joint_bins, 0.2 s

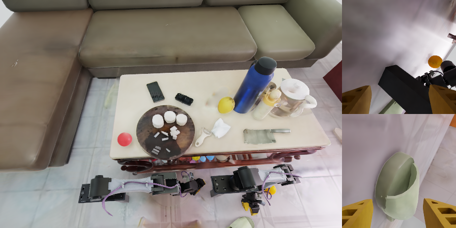R joints -84 207 103 -9 57 9, -121 -513 51, -86 13 -50, -51 -23 83, 47. L joints -86 206 122 47 -3 -113, 47 -217 71, 11 -79 -61, 43 -51 74, 55. Camera -107 -3 1290, 53 -3 -85, -6 -100 0

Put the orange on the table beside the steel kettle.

129 115 113 127 127 131 129 128 128 128 128 128 128 152
